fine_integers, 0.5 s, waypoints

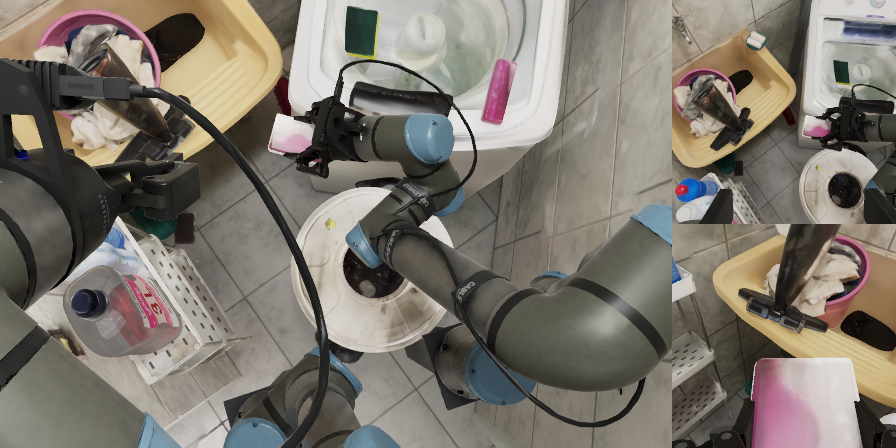R 518 -3 995, 44 66 -61, 86 -51 7, 66. L 358 151 1530, 46 -16 -87, -34 -94 0, 87. Camera 184 20 1970, 15 -5 -99, -31 -95 0
51792,-309,99450,-21752,-12797,-11187,6614,35768,15125,152968,29166,-5133,7616,8700

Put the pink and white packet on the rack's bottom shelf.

53881,14639,79429,-19594,-17243,-6163,2599,35761,15116,152970,29164,-5157,7613,8703
